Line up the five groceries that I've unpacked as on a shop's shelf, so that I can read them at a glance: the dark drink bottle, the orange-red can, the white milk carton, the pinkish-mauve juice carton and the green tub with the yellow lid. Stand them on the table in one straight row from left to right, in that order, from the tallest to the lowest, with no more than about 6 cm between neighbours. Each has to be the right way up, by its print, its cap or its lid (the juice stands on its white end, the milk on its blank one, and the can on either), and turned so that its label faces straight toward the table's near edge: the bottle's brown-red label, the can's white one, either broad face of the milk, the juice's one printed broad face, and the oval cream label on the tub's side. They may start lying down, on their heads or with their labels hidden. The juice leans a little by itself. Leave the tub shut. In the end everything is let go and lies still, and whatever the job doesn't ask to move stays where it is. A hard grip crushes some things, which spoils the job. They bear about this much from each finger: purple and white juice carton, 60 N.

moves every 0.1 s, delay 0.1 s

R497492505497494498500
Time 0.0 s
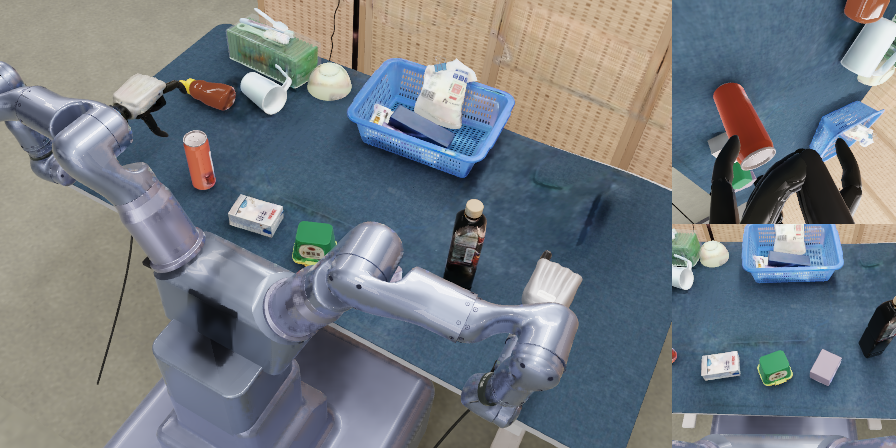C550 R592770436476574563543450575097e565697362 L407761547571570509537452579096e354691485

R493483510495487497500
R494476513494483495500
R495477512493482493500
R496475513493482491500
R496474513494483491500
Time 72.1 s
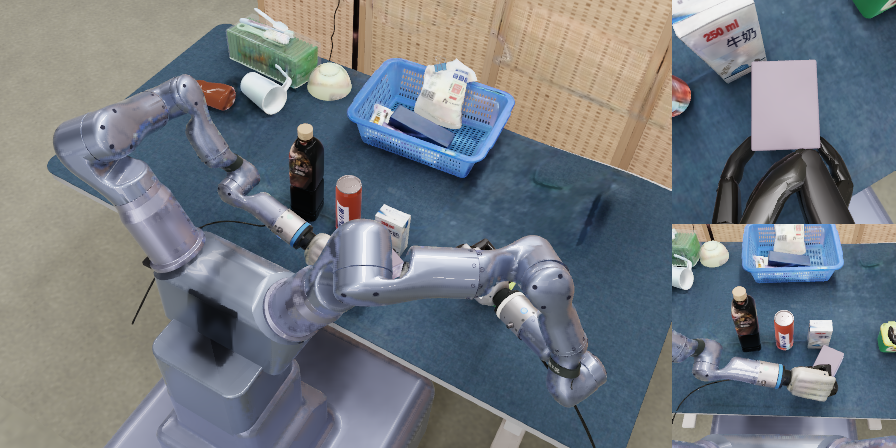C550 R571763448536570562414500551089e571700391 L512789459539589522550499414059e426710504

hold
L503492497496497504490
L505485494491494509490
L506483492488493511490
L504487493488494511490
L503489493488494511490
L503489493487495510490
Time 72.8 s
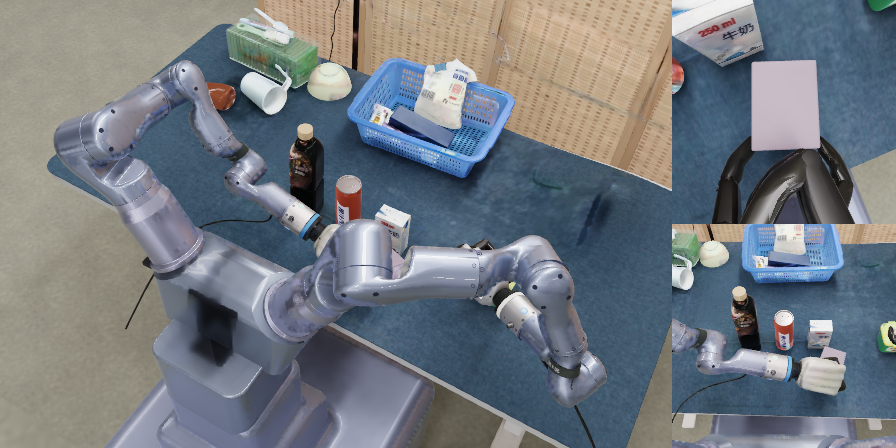C550 R571763448536570562414500551089e571700391 L513783456518598506561493421059e428704505

L503490492486495510490
L504490493487495509490
L505491493487495509490
L506491493487495509490
L508491494487494508490
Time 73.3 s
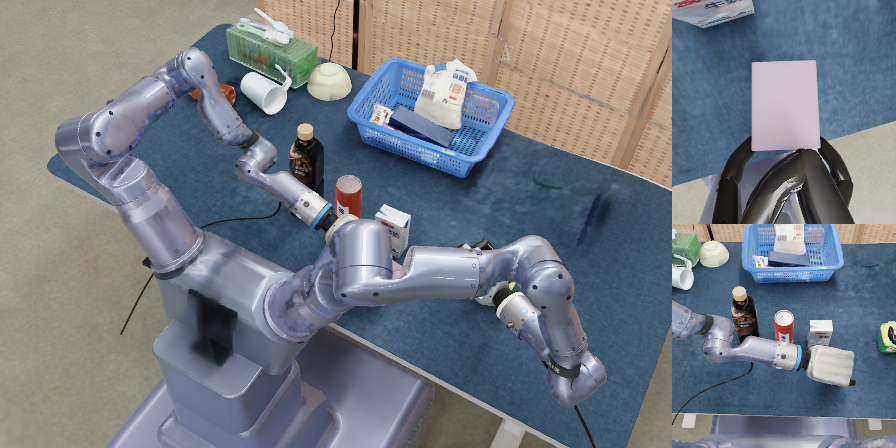C550 R571763448536570562414500551089e571700391 L515779451500598480571486431059e433697505

L509491494487494508490
L510491494487494509490
L512491494487493509490
L513492495488492508490
L514492495488492509490
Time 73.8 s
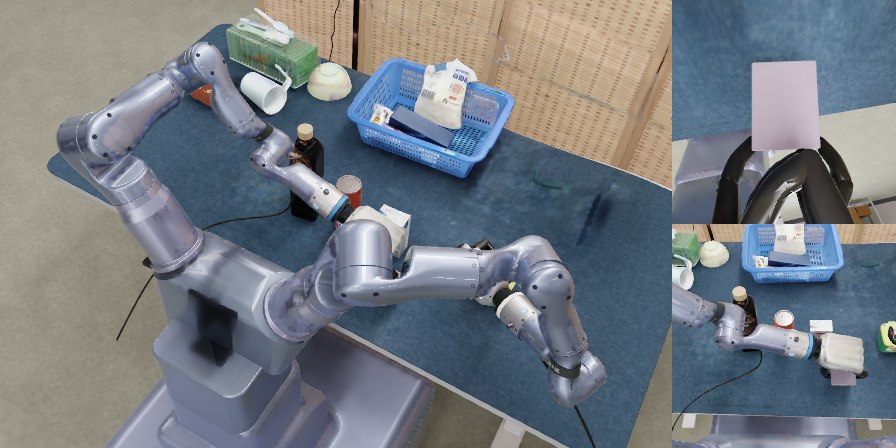C550 R571763448536570562414500551089e571700391 L520775448487587452583484447059e439692502

L515493494488491509490
L516493495489491509490
L515494495488490509490
L517495496490490508490
L516496496488489509490
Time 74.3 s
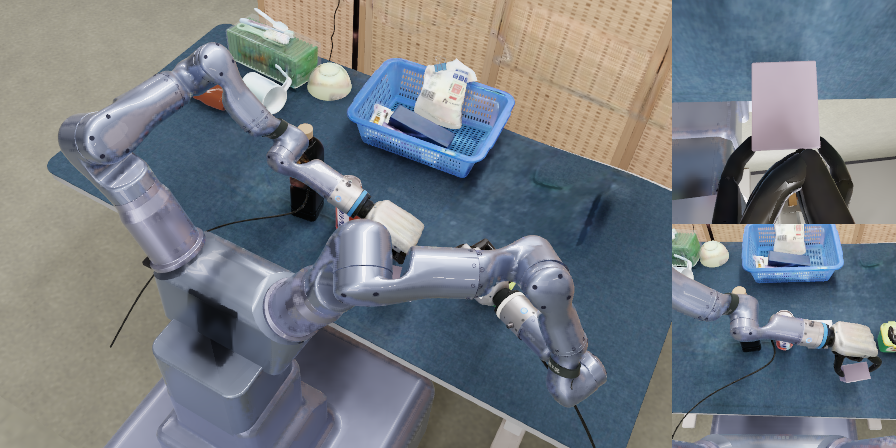C550 R571763448536570562414500551089e571700391 L527772445484574435593489464059e443692500

L515497497488488509490
L514499498489488508490
L513500497488488507490
L512502498487488506490
L511504498486488506490
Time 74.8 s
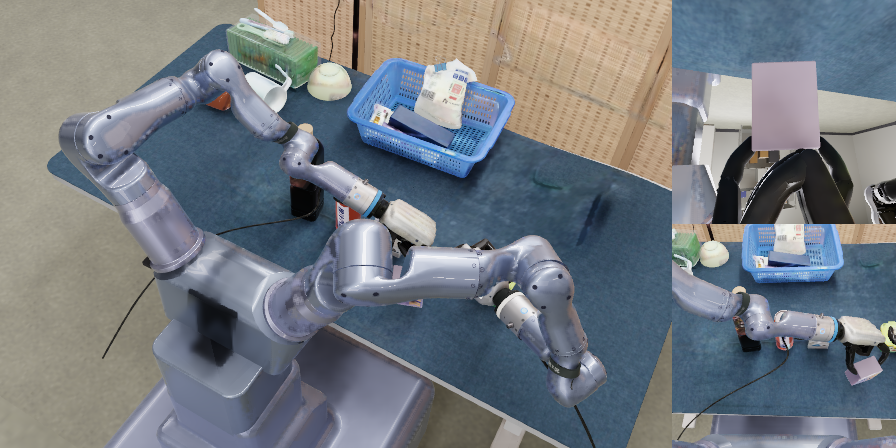C550 R571763448536570562414500551089e571700391 L535772444492553416599498489059e446696497

L508511499488490504490
L505515500490492502490
L502512500494495501490
L501509500498498500490
L502508500
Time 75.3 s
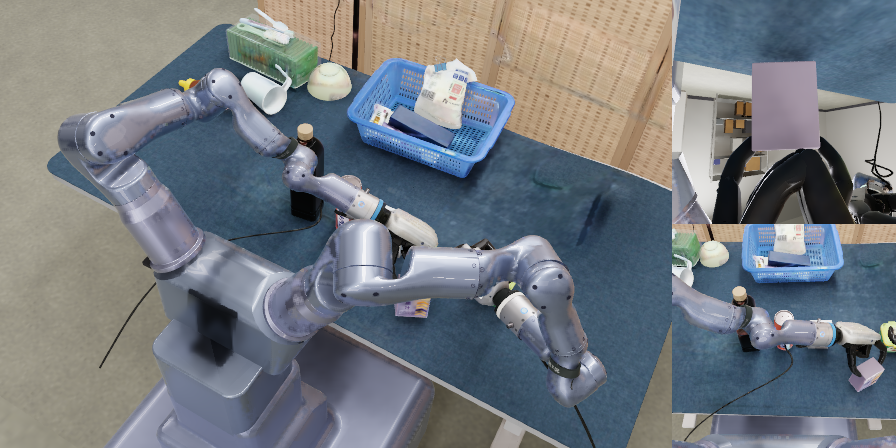C550 R571763448536570562414500551089e571700391 L536777444499543410600500498059e445703496

L501509500
L500508500
L500505500
L500505501e504499497
L500506501e505500496
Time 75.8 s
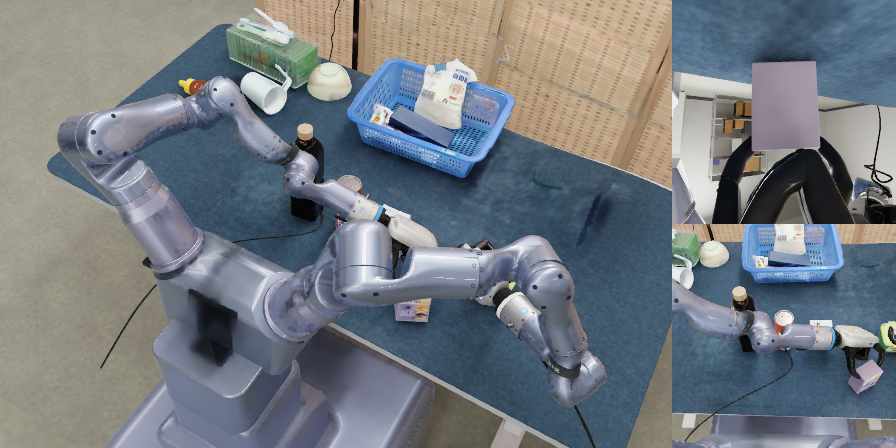C550 R571763448536570562414500551089e571700391 L536780444499542409600500499059e446706494

L500507500
L500504499
hold
hold
hold
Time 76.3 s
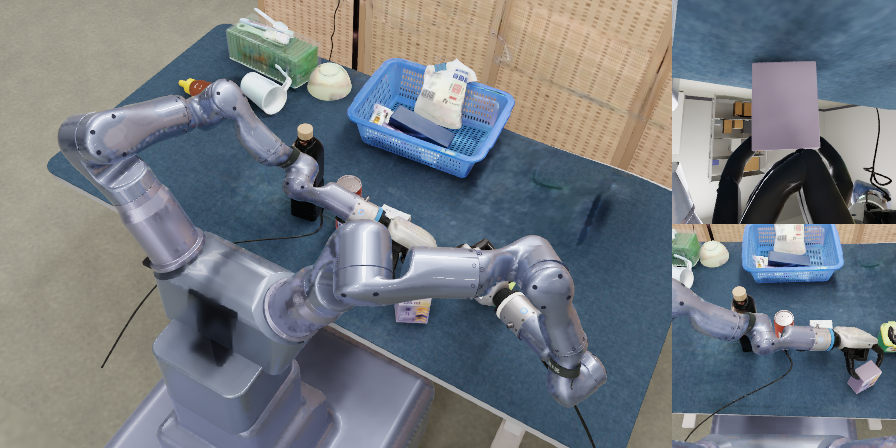C550 R571763448536570562414500551090e571700391 L536782444499543410600500499059e447706493

L500500500500500500535
L500499500500500500535
L500498501500500500523
L500498502500500501506
L500489508
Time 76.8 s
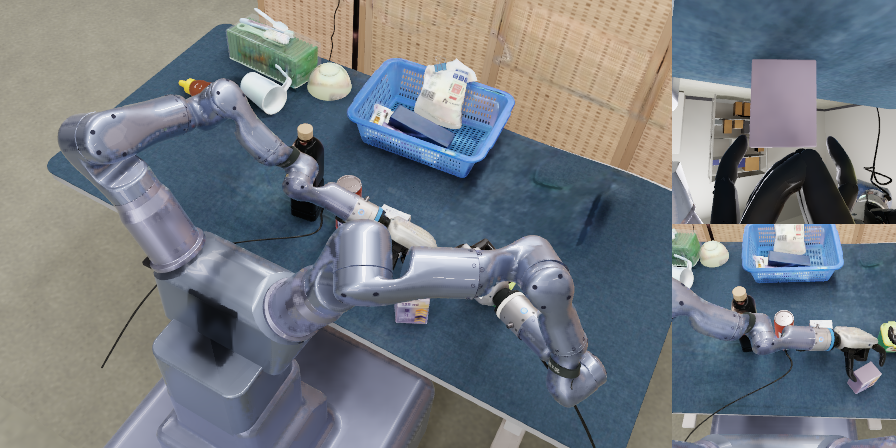C550 R571763448536570562414500551090e571699391 L536781444499543410600500499081e446703495

L500482513
Re501496493 L496474516
Re501496492 L490471514501498500500
L484469510500496501500
L479469505498496502500
